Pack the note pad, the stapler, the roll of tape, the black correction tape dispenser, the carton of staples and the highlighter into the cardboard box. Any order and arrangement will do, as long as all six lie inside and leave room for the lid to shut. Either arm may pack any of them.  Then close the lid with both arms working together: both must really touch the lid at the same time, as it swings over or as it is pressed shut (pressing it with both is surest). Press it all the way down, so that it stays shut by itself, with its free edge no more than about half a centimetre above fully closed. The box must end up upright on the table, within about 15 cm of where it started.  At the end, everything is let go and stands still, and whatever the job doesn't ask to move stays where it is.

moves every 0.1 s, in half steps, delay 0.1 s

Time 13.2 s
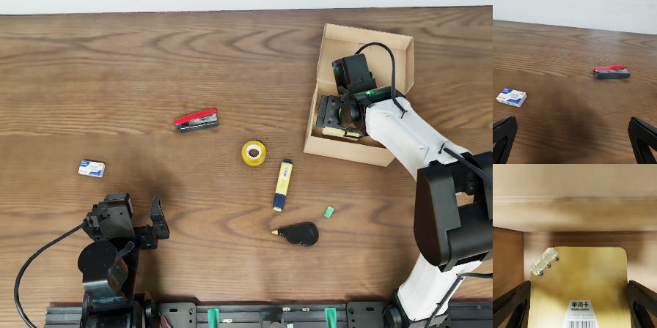C571 R553716352505593537598503480079 L444693302496537593600494506093

R515546479489498494514
R513544480489498494514
R513544480489498494510
R513544480489498494500
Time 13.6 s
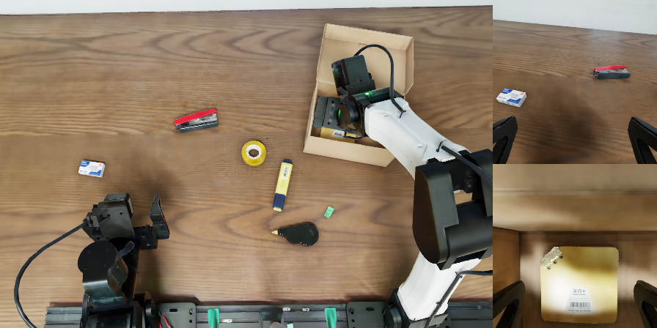C571 R553718352505593536598502480091 L444693302496537593600494506093

R513538482491498493500
R510524488493498495500
R503472506504500497500
R499428522510500500500
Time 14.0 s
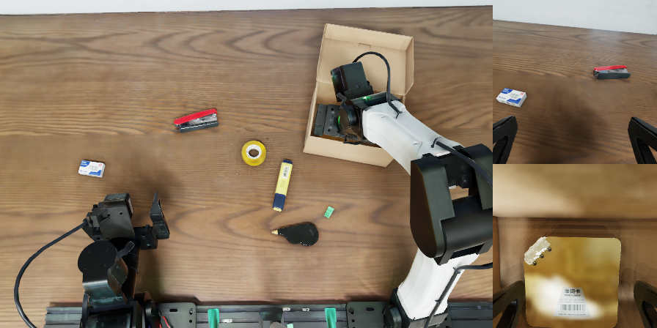C571 R554722349506595532598500481091 L444693302496537593600494506093

R497390521508494501500
R496352529512486500500
R490340528512470502500
R484346525510458502500
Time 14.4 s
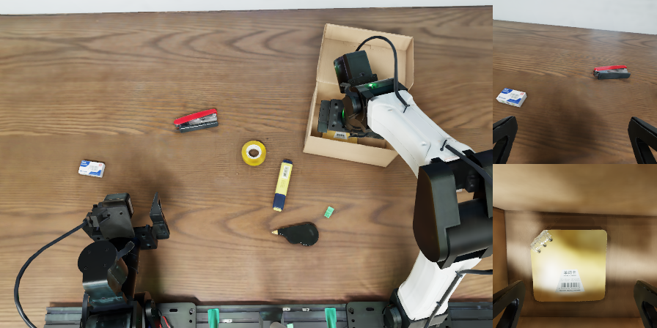C571 R556713348508596527599496485091 L444693302496537593600494506093

R459374510507448505500
R433396500505442505500
R420418490505440507500
R411432488505438509500
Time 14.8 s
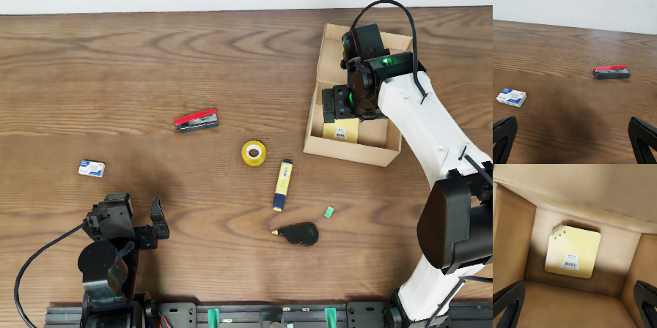C571 R553699348504597525600494508091 L444693302496537593600494506093

R412448481505438509500
R414456481505440509500
R414468479504440510500
R414476479502442510500
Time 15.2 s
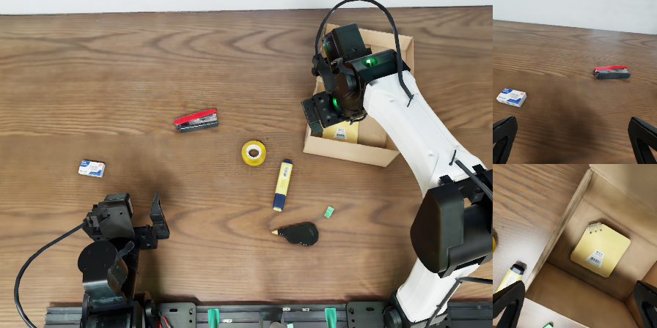C571 R542697345496598521593496537091 L444693302496537593600494506093

R412476479504442512500
R409478478504442512500
R405482474504440512500
R403482473504440514500
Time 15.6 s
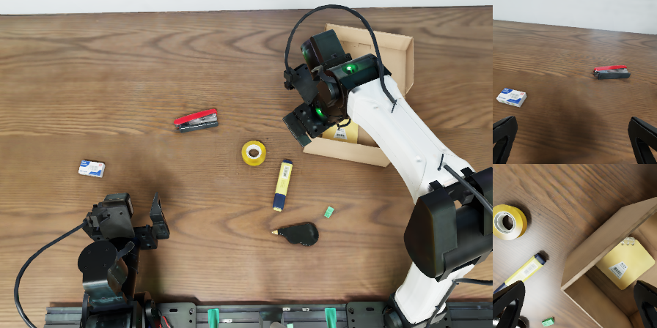C571 R531697340488598518579498561091 L444693302496537593600494506093

R397488474506444513500
R395490474506448513500
R409490478504458514500
R424514481502470512500
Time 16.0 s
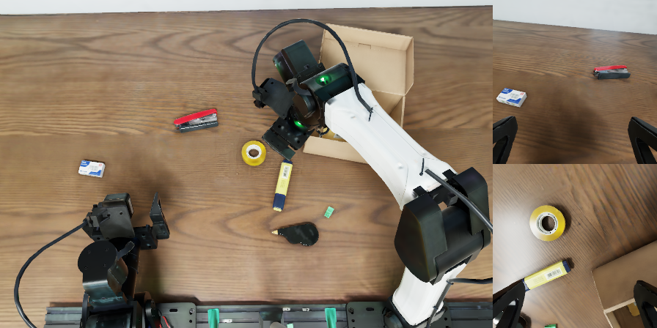C571 R518698335481597515560499580091 L444693302496537593600494506093

R434532490504482510500
R442548481499486506500
R457552470492490503500
R469548481492494503500
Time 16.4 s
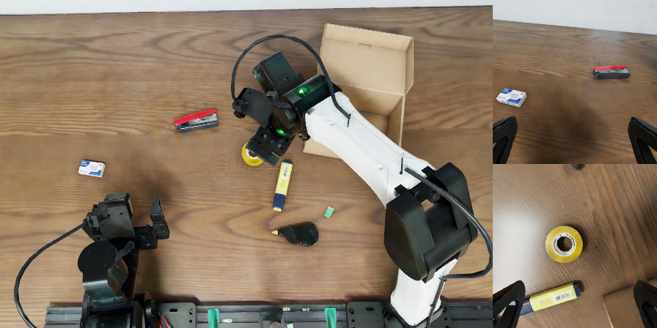C571 R510704335477596516551498586091 L444693302496537593600494506093

R474538490495498505500
R478534491497498505500
R480530487495498505500
R480524487495498505500
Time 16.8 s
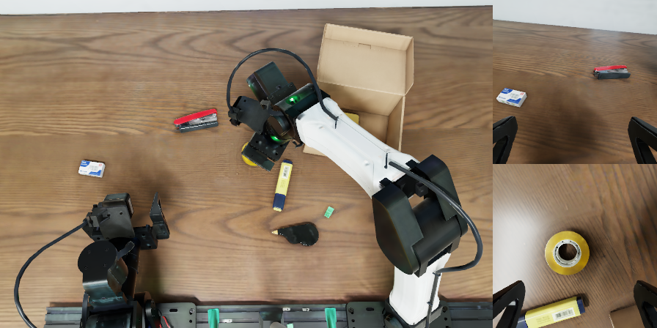C571 R508710335477596516550498587091 L444693302496537593600494506093

R480520489495498505500
R480520489497498505500
R480520487497498505500
R480520487495498505500
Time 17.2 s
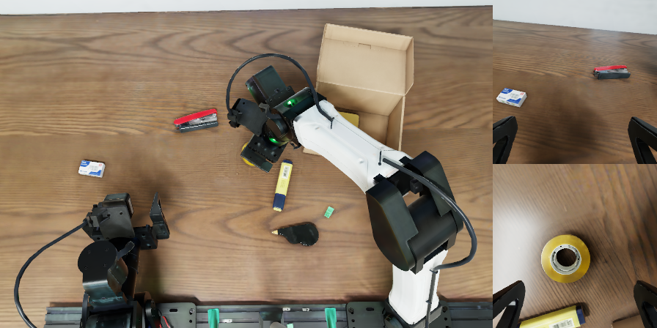C571 R507714336476596516550498587091 L444693302496537593600494506093

R482516487495500505500
R482510487495500505500
R484504486495500505500
R484502486495500505500
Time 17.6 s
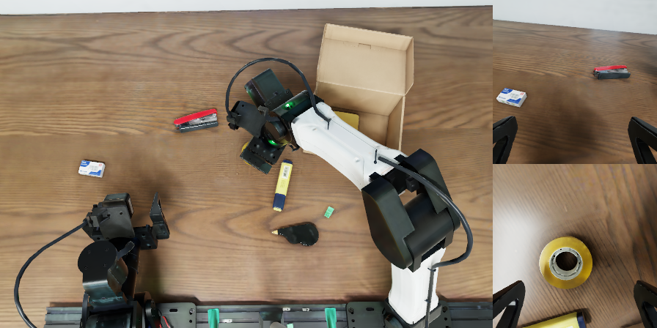C571 R507716336476596516550498587091 L444693302496537593600494506093

R484502486495500505500
R484502486495500505500
R486502488497500505500
R491500491
R495500495
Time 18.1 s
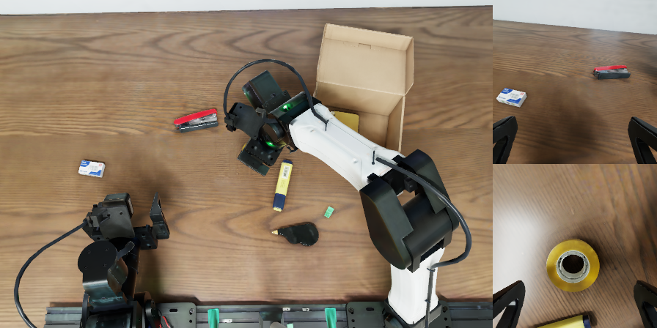C571 R505716335475596515549500587091 L444693302496537593600494506093

hold
hold
hold
hold
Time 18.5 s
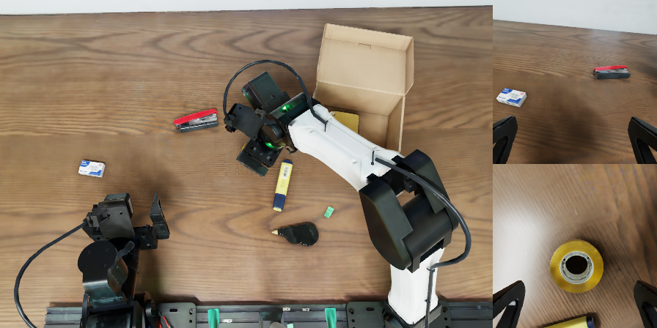C571 R505716334474596514550501587091 L444693302496537593600494506093

R491494509496500490500
R484492517491500479500
R481494523489500471500
R486496528493500469500
R494500527492500465500
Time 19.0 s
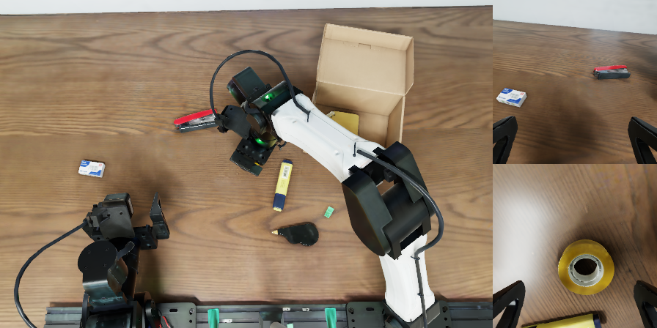C571 R503717333485599503549505587091 L444693302496537593600494506093

R498504527492502463500
R496512527495502466500
R496518527497500468500
R505534517499500478500
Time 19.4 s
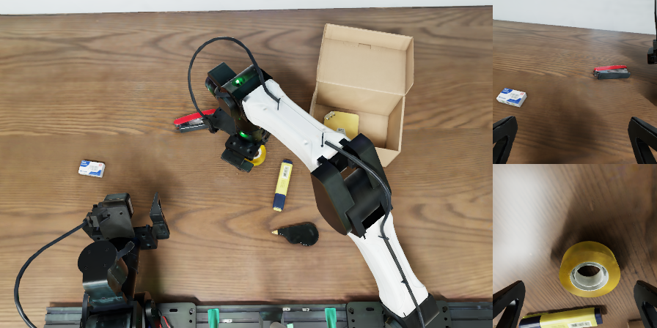C571 R502720333505599491549506587091 L444693302496537593600494506093

R512552510502500486500
R515536508502500490500
R517520503502500490500
R513508506503500491500
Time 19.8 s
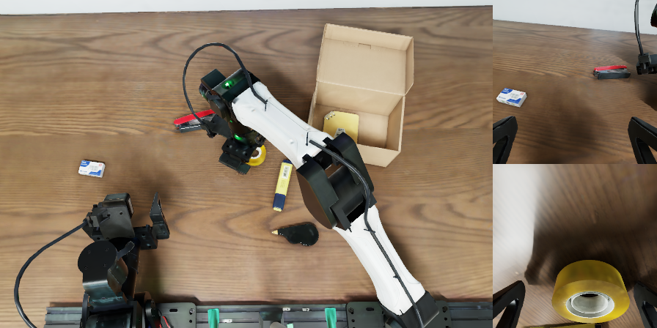C571 R502726333511599489549505587091 L444693302496537593600494506093

R513508504503500493500
R513508504501500494460
R513508504501498494460
R509506503499500496471
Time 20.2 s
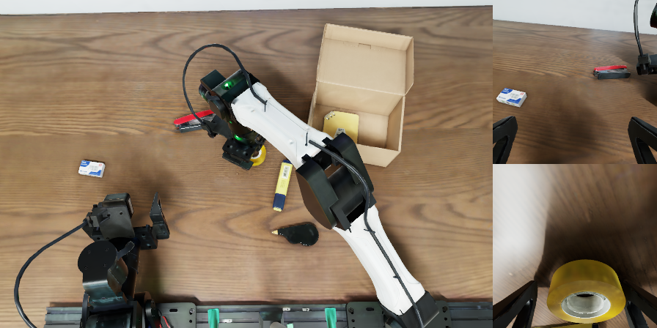C571 R502726334512599490549502587063 L444693302496537593600494506093

R506506501499500496487
R506506501500500498488
R505506503500500498488
R506506501
R502506500
R499472508504498501490
R497436517509500505490
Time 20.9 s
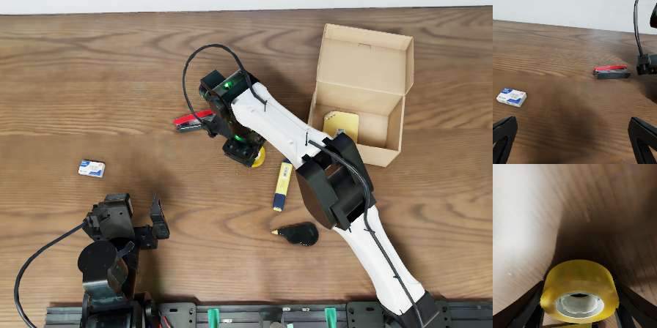C571 R502726334513599490549502587055 L444693302496537593600494506093

R525410520509500505490
R548388525511502508490
R569362528518500513490
R551370526523498515490
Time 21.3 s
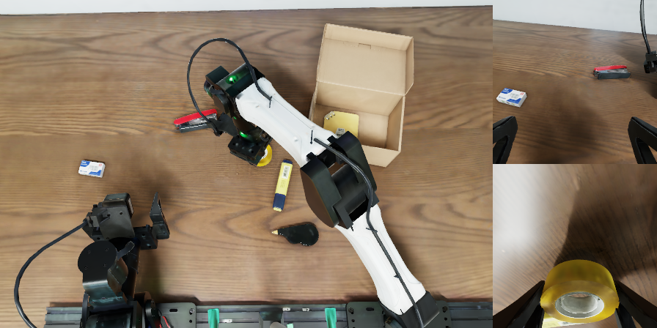C571 R508722334516598488551503586055 L444693302496537593600494506093

R544358525527494518490
R547368519523492515490
R553368516521492515490
R541394514518494513490
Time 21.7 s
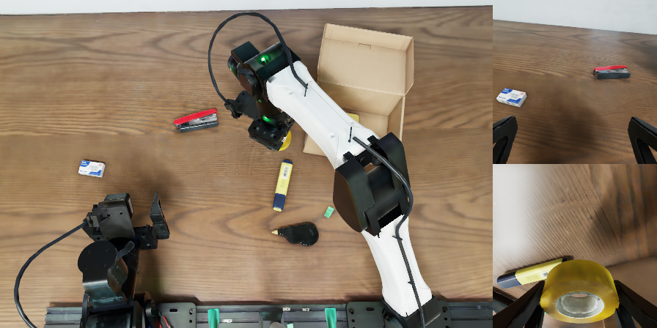C571 R517706337511599495551498586055 L444693302496537593600494506093

R523420506516494510490
R506446499511494506490
R499456496509496507490
R497454496509496507490
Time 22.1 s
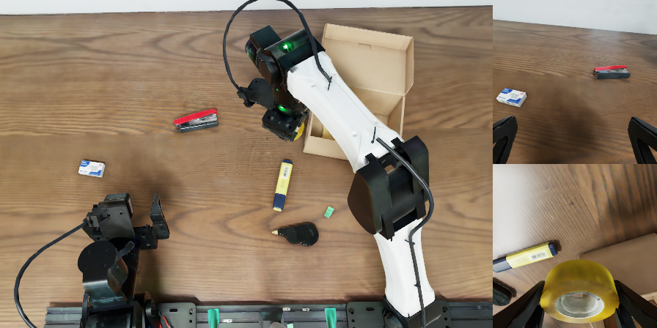C571 R522700339509600499550496586055 L444693302496537593600494506093

R497454496509496507490
R498456498509496507490
R498464498507498505490
R498482498
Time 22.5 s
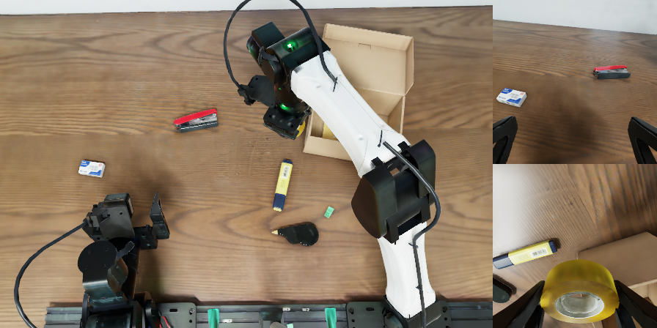C571 R522696339507600502549495587055 L444693302496537593600494506093

R498496498
hold
hold
R517500505502498500490
R538500510
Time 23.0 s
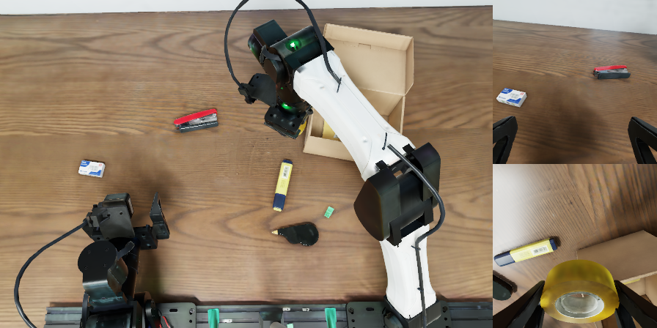C571 R522695339507600503549494587055 L444693302496537593600494506093

R567500512501494496490
R586500521505492495490
R587500523505490495490
R588500521505486493490
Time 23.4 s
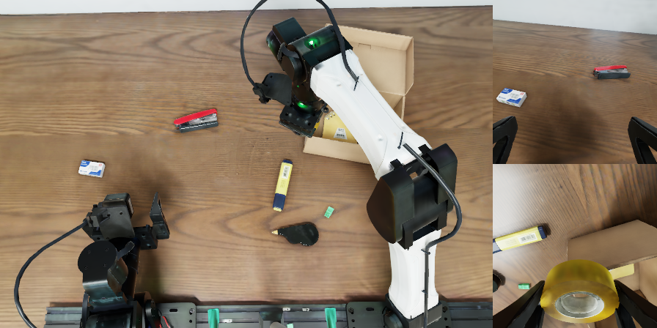C571 R531695340507600504547493588055 L444693302496537593600494506093

R588502519505482491490
R592502520507482491490
R569502515505486491490
R571504513505484491490
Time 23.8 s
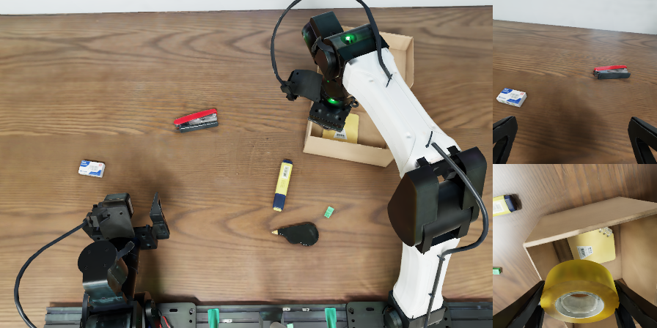C571 R544695343509599507541489591055 L444693302496537593600494506093

R577508516505482491490
R585508515505482491490
R590516516504484489490
R585528513504482489490
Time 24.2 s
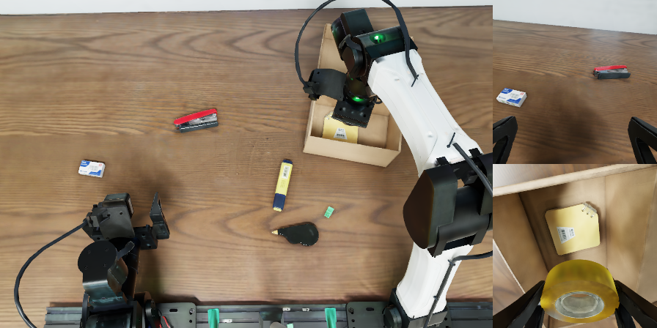C571 R555695346512599512534485593055 L444693302496537593600494506093

R572544509502482490490
R561552505498484490490
R549558500498486490490
R542562497498488490490
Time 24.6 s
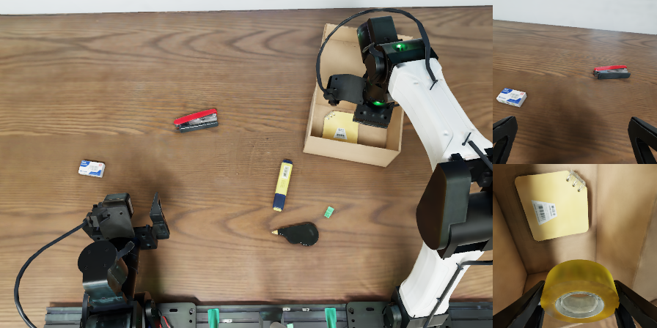C571 R566702349514598516526481595055 L444693302496537593600494506093

R535572492496490490490
R533578489495492493490
R527578490495496495490
R522580488493498495490
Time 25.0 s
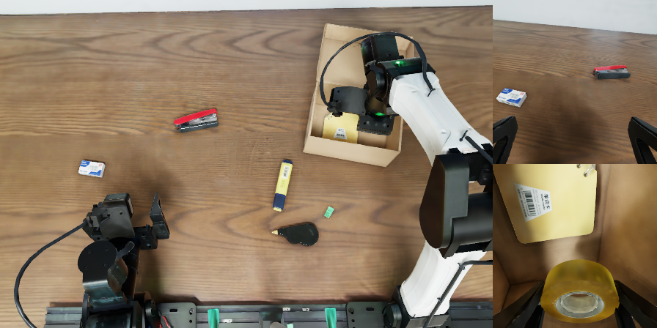C571 R569711349516597519520478596055 L444693302496537593600494506093

R517574489493500497490
R516574487491500497490
R516562485490502498490
R514548486490502498490
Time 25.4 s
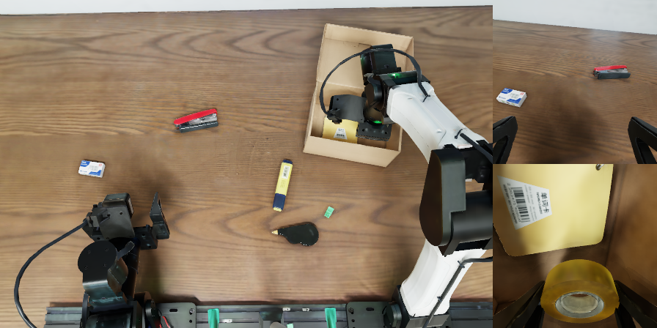C571 R570718349516597520518477596055 L444693302496537593600494506093

R512538488491504497514
R513534490491504497514
R513534490491504497510
R513534490491502497500
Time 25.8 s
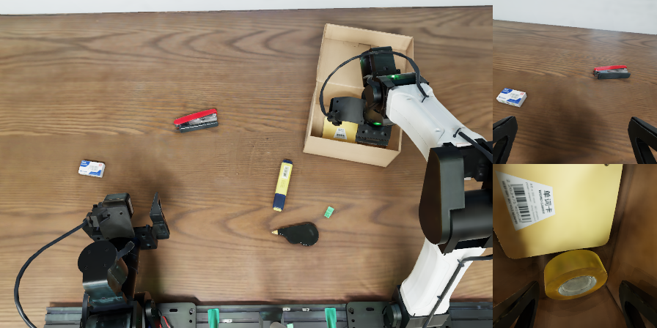C571 R570719349516597520518478596067 L444693302496537593600494506093

R511530490493502497500
R507518493
R501472508504502499500
R499432522510500500500
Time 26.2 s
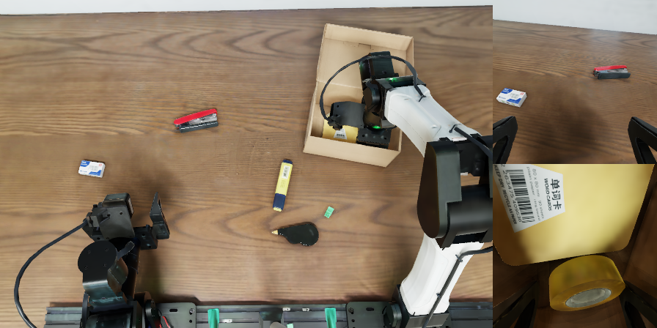C571 R572723347518597516518480596067 L444693302496537593600494506093

R497394523510500502500
R498362527513498504500
R493338519512494510500
R486328512512490514500
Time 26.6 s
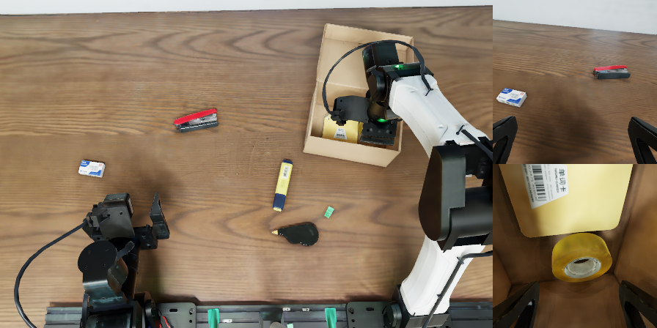C571 R573713346519598511518486597067 L444693302496537593600494506093

R468370487509488517511
R450416465507484519511
R439452445499484520506
R443470446497486517500
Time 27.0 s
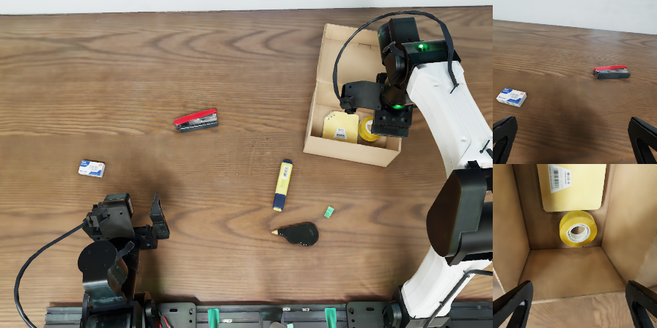C571 R571697343514598511516487598078 L444693302496537593600494506093

R438482439497486519500
R439488433497486521500
R435488423497486523500
R445484446501488520500
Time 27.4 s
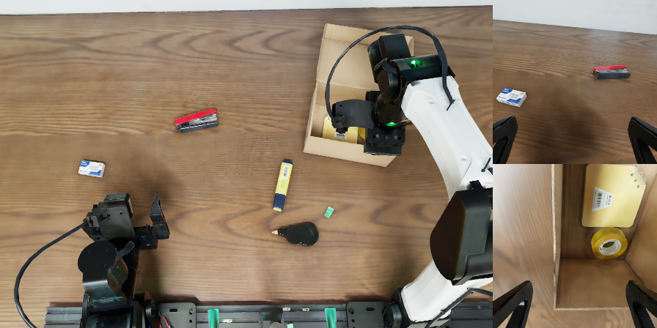C571 R564698332507600506510494599079 L444693302496537593600494506093

R445488448503488520500
R442492442501488522500
R434496425498486525500
R430494426500486526500
